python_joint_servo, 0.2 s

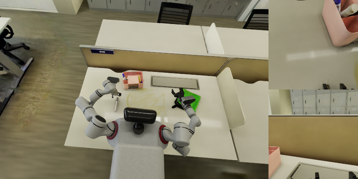R joints -9 121 -56 -104 -103 -61 120, 429 -316 160, 92 29 -27, 30 -95 0, 63. L joints -39 -88 104 102 129 98 -221, 379 202 69, 27 -7 -96, -12 -99 4, 30. Camera -191 26 1203, 49 2 -87, 8 -100 2
right.servo_j([-0.152, 2.104, -0.984, -1.821, -1.793, -1.056, 2.098])
right.gripper.move(0.063)
left.servo_j([-0.686, -1.534, 1.807, 1.786, 2.244, 1.703, -3.856])
left.gripper.move(0.030)

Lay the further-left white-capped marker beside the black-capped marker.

left.servo_j([-0.569, -1.502, 1.786, 1.929, 2.301, 1.591, -3.799])
